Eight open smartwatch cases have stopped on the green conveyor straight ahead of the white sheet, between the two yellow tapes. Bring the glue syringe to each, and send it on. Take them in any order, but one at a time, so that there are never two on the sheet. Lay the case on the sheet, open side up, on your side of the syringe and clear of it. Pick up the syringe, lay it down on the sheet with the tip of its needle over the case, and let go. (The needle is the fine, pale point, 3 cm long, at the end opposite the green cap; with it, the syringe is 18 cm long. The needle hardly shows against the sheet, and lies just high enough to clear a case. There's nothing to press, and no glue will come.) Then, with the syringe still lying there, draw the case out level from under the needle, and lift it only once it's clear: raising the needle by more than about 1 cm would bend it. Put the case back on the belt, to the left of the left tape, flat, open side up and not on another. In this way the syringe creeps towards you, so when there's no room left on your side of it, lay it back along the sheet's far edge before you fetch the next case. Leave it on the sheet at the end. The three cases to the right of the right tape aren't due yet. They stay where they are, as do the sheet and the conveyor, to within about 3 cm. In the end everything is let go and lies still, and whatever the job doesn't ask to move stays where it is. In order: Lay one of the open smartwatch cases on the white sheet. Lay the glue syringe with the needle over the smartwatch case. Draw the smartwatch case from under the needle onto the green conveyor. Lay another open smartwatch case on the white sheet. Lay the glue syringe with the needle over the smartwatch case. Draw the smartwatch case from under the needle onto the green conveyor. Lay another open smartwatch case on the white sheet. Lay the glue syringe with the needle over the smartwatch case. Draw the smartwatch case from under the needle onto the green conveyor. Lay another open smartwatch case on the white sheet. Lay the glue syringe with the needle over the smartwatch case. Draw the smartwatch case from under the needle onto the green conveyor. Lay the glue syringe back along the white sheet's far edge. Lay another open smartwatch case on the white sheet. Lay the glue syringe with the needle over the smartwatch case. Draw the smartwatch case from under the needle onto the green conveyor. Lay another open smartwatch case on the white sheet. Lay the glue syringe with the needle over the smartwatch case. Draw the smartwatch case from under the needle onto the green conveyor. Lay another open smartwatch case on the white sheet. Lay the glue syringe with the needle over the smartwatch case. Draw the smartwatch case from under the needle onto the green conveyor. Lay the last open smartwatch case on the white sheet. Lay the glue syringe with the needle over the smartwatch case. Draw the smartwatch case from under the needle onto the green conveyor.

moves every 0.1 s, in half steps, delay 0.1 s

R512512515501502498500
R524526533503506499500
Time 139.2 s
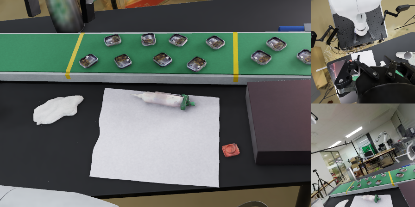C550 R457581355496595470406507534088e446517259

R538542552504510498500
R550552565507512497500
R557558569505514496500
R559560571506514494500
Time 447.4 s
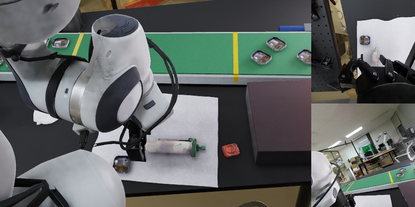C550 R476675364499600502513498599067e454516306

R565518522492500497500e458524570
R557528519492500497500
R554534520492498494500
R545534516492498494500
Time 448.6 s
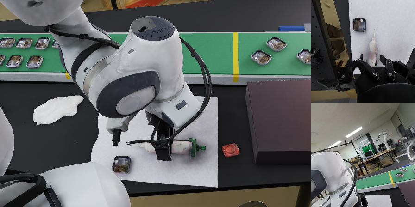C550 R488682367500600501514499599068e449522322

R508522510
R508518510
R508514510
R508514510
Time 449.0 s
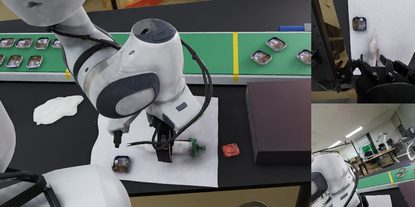C550 R488683367500600500514500599068e448523324

R508512510
R506512509
R504510505
R501508503
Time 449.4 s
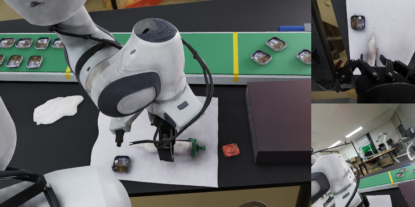C550 R489684369500600500513500599068e448524325

R497504501
hold
R496496499
R497496498
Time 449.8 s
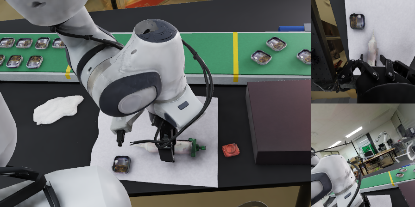C550 R489686369500600498513501599068e448525327

R498496499
R498496499
R498496499
R498496499
R497496501
R497496501
R497496501
R498496499
R499498497
R499498497
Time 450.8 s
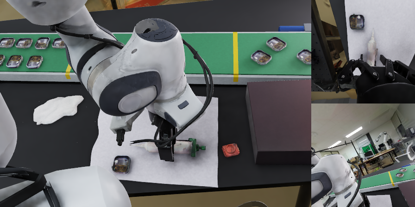C550 R489685369500600499513501599068e448525327

R499500494
R499500494
R499500494
hold
hold
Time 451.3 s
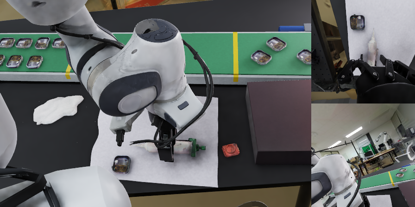C550 R489685369500600499514501599068e448525327

hold
hold
R502500501501500498460
R502500501501500498460
R502500501501500498460
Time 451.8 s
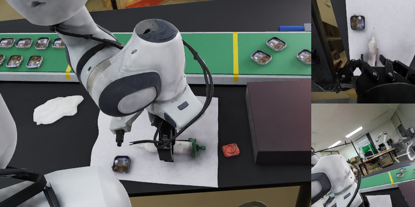C550 R488685369499600499513501599061e448525326

R502500501501500498460
R502500501501500498460
R502500501501500498462
R502500501501500498470
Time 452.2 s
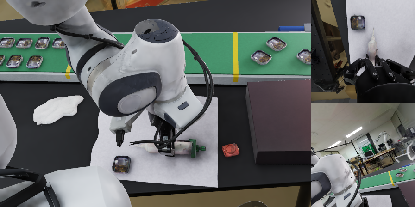C550 R488685369499600499513501599028e448525326

R502500501501500498473
R502500501501500498473
R502500501501500498473
hold
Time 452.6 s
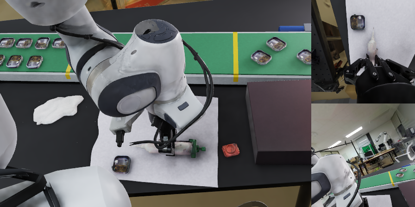C550 R489685369500600499514501599027e448525326

hold
hold
hold
R501480498
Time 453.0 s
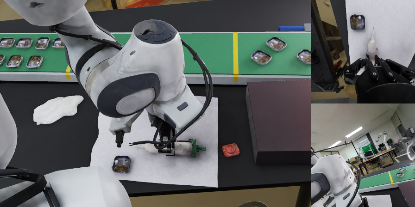C550 R489685369500600500513500599027e448524326

R499460497
R494452477
R481450456
R472464455
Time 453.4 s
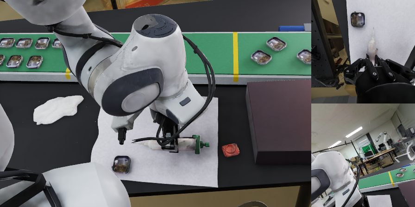C550 R491681368502600500512500599027e448522322

R468484450498502506490
R472500455
R480510458499500502490
R488512468
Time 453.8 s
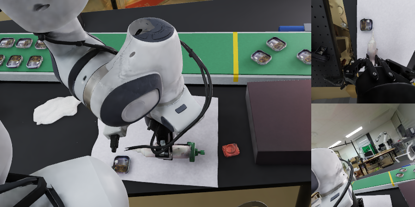C550 R487679361500600500512500599027e451518314

R493516481
R498518492
R505520496
R509524497
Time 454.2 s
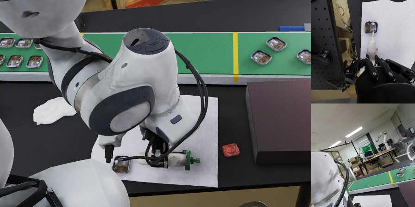C550 R485680358499600501512500599027e451519314

R513526499
R512528503
R513526506
R513520509
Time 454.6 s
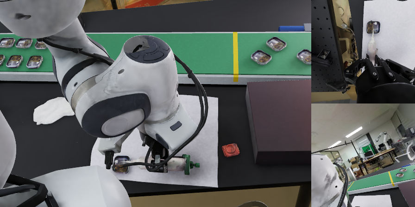C550 R484683356499600501512499599027e451520317

R513516509
R512512508
R509510508
R509510508
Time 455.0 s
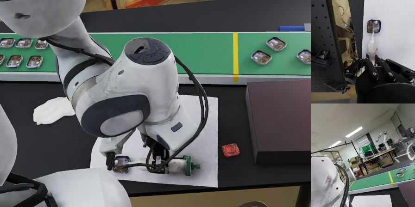C550 R485684357499600500512500599027e450521319

R507508507
R507508504
R503506502
hold
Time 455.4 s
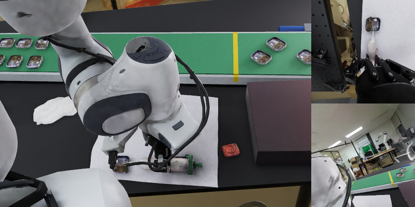C550 R486685358500600500512500599027e450522321

hold
R496498499
R496498499
R496498499
R496498499
R496498499
R496498499
R496498499
R496498499
R496498499
R496498499
R496498499
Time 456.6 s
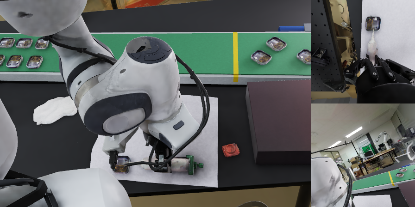C550 R486685358500600499512501599027e449522322

hold
hold
hold
R500498500500500500533
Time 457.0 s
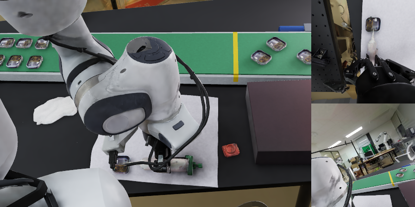C550 R486685358500600499512501599027e449522322

R501498498500500500533
R501498498501500498533
R501500498501500498526
R501500498501500498517
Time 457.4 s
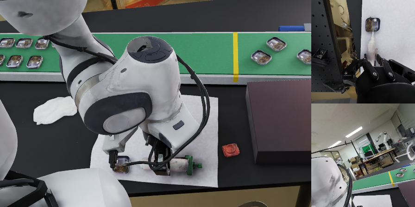C550 R486685358500600499512501599047e450522322

R501500498500500500509
hold
hold
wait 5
R477496502501500498512
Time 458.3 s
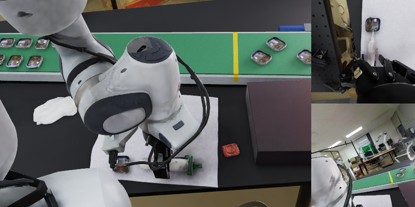C550 R486685358499600499512501599060e449522321

R455494503501500498512
R426494506501500498526
R410494509499500497517
R428496507501500496516
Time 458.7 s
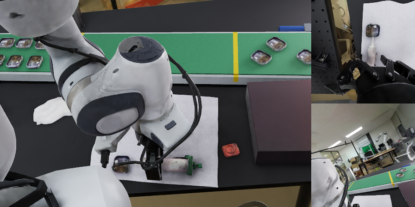C550 R480685358498600499512501599076e448521320

R436498505501502496508
R446502505
R453502505
R461504505
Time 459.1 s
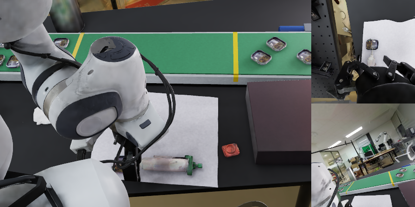C550 R469684359498600499511501599088e444520318

R466504504
R471506504
R476506503501504496500
R479506503501504496500
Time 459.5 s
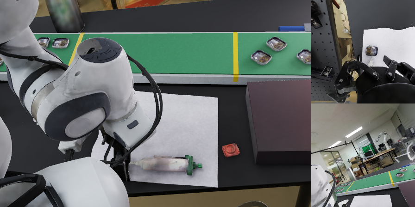C550 R464685359498600499511501599088e443521318

R481508504501504496500
R481508504502504494500
R481510504500502493500
R487510506500502493500
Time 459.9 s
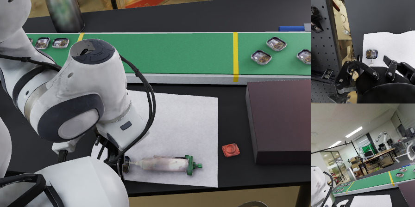C550 R461685359497600499511501599088e442521318

R493508503499502494500
R501508503499504494500
R503508502499504494500e478510514
R503508502499504494500
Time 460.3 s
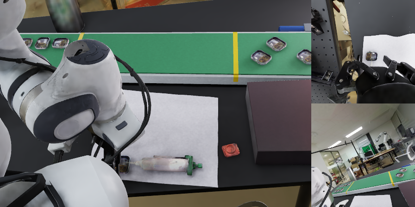C550 R459685360498600500510501599088e441521318

R503510502499504494500
R503510502
R507508504
R507506507
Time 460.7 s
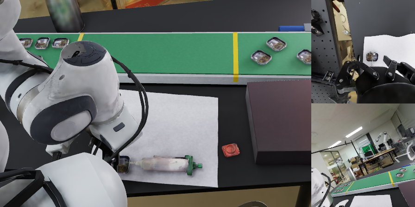C550 R459686359499600499512501599088e439521318

R504502508
R501500506
hold
hold
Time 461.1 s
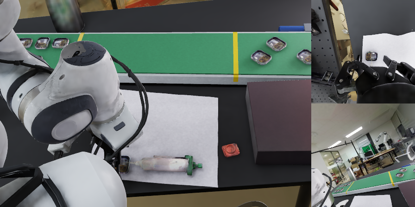C550 R460686360500600499512501599088e438522320

hold
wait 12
R499498497500500500460
R499500497500500500460
R499500497500500500460
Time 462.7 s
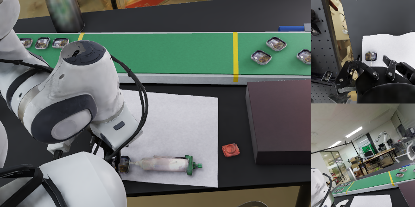C550 R460686360500600499512501599076e438522319

R501500498500500500460
R501500498500498500460
R500500500500498500460
R500500500500498500460
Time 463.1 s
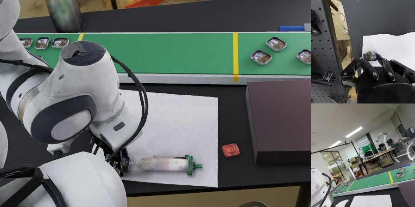C550 R460686360500600499513501599048e438522319

R500500500500498500460
R500500500500498500460
R500500500500498500460
hold
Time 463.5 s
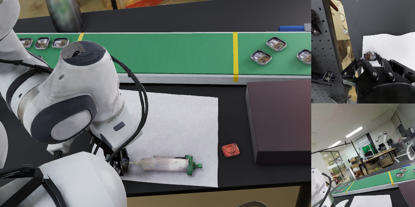C550 R459686360500600499512501599046e438522319

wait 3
R487498501
R473496504
R452494507
R437494508
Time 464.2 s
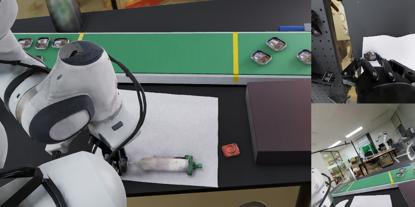C550 R458686360500600499511501599046e437522318

R427492509
R427490509
R433472513
R441456516
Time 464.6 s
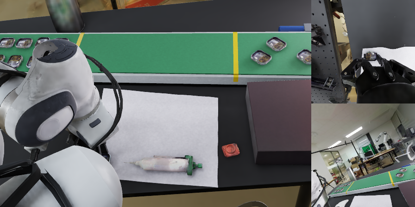C550 R447685362500600500509500600046e435521315

R444446525499508502490
R442440529497508505490
R446448541496508507490
R454458554494508506490
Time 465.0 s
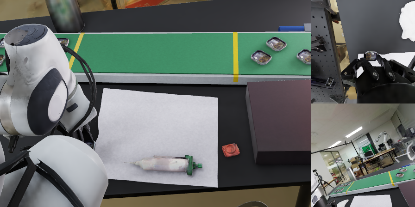C550 R439678368502600502508498600046e438518308

R462468571495508504490
R471476586494508498490
R475482594495508497490
R476488597494506494490
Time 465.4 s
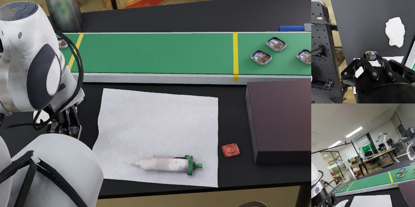C550 R431672377497600502510498599046e441517306

R479494596494504491490
R482498599494502491490
R484500600493500493490
R484500600493500493490
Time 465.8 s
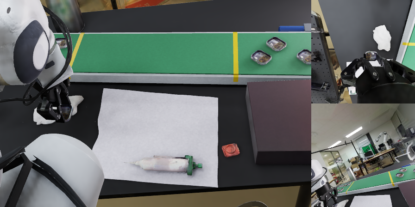C550 R426668389497600503512498599046e434519309

R484500600493500493490
R481500600493502493490
R478502601492502494490
R476504600492502494490
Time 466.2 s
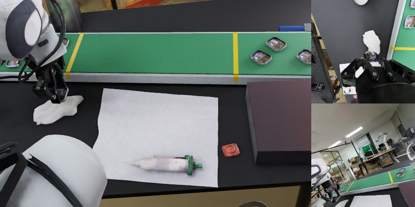C550 R422666402498600503512498599046e427522314

R475508601493500496490
R475510601493500496490
R474514600493500496490
R474516600493500496490
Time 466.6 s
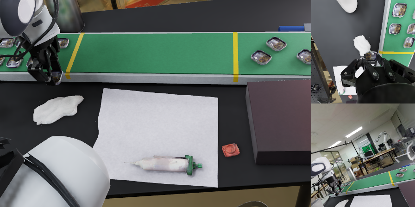C550 R417664415498600503512497599046e422527320

R474520600493500496490
R472522599491500496490
R482524574491500496490
R482532567492500497490
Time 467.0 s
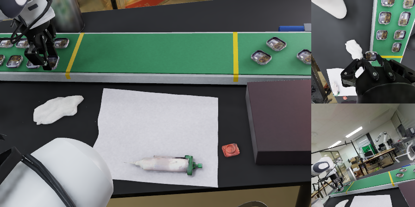C550 R413663428499600503511497599046e417533326

R484538559492502497490
R483540554492502497490
R488536543492502497490
R492540530492502497490
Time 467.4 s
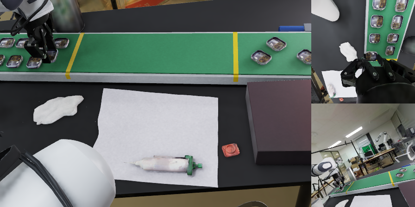C550 R410665436499600503511498599046e415539331

R494544520492502497490
R496544514492502497490
R498544511492502497490
R498542511493502500490
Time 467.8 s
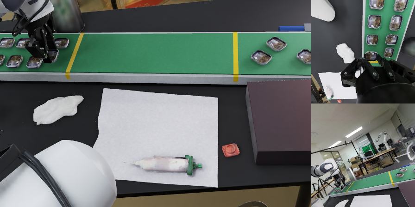C550 R409668438500600502511498599046e413542334

R499540509493502500490
R500540507493502500490
R500536507
R498530506
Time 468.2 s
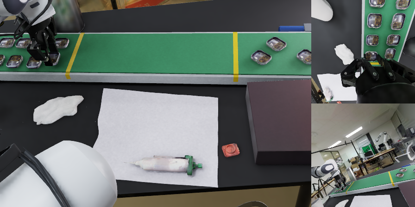C550 R409671439500600501512499599046e412544335

R498526506
R498522506
R499520504
R499520504
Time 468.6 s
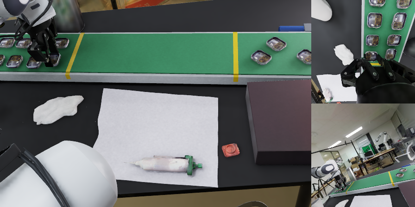C550 R409672439500600501512499599046e412545336

R501520503
R501514503
R499508502
hold
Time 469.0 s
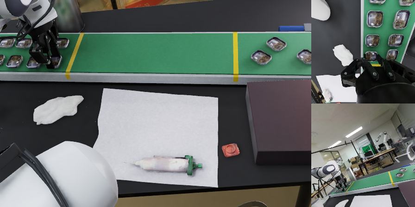C550 R409675439500600499512501599046e412547338

hold
hold
R501498496
R502498497
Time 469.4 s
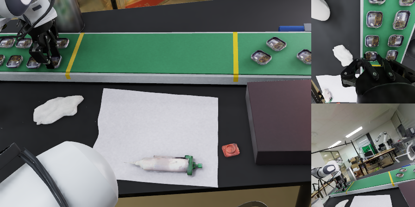C550 R409675440500600499512501599046e411548338

R502498497
R502498497
R502498497
R502498497
R502498497
R502498497
R502498497
R502498497
R502498497
R502498497
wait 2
R501498498500500500515
R501498498501500498515
R500498500503500499515
R500498500503500499510
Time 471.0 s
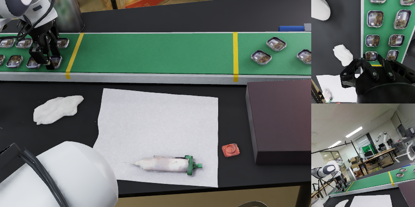C550 R409675439500600498512502599055e412548338

hold
hold
hold
hold
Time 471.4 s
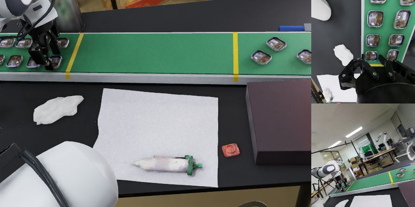C550 R409674439500600499512501599061e412547338

hold
hold
hold
hold
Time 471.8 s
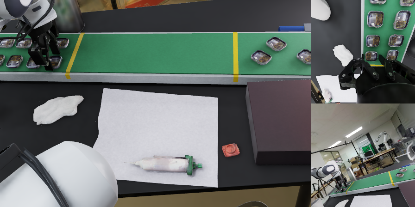C550 R409675439500600500512500599061e412547337

R502486501
R499474502
R498454499
R496436492
R496426478496500499507
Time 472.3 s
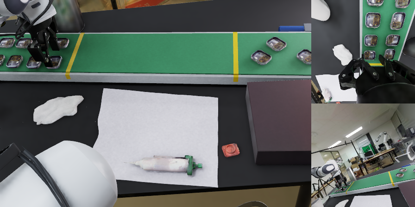C550 R409671441500600502512498599061e412546336

R498420463493500500507
R498422448491500499517
R499424437492502497511
R498434434492504497518
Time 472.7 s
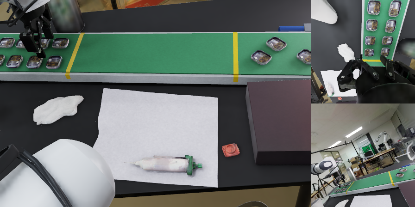C550 R408661439499600502510498599074e413540331

R497440433494504498509
R500458447494504498508
R504474462494504498500
R507486476493504496500
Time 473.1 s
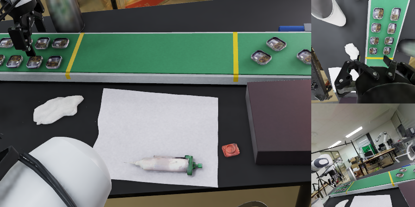C550 R407653432498600502510498599088e416533325

R509492487494504494500
R508494491494504494500
R504494493496504495500
R503494495
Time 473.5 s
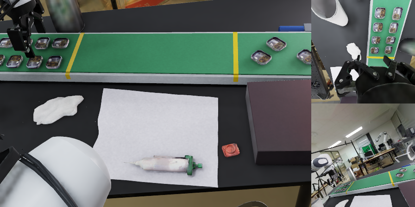C550 R407653430499600501511499599088e417532324

R501492498
R500494500
R499496502
R499498504
